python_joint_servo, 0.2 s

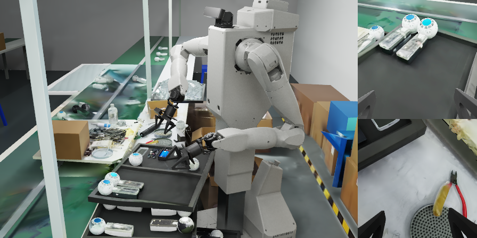R joints -41 -76 89 135 -84 -24 -49, 350 -226 133, 52 11 -85, 38 -92 12, 73. L joints -30 4 2 -125 4 26 1, 455 241 163, 93 -2 -36, -3 -100 -1, 89. Camera 936 1632 907, -33 -88 -34, -94 35 0
right.servo_j([-0.715, -1.330, 1.558, 2.359, -1.459, -0.416, -0.864])
right.gripper.move(0.073)
left.servo_j([-0.523, 0.071, 0.044, -2.181, 0.062, 0.461, 0.018])
left.gripper.move(0.089)

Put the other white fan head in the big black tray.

right.servo_j([-0.613, -1.465, 1.576, 2.423, -1.444, -0.245, -0.893])
right.gripper.move(0.083)
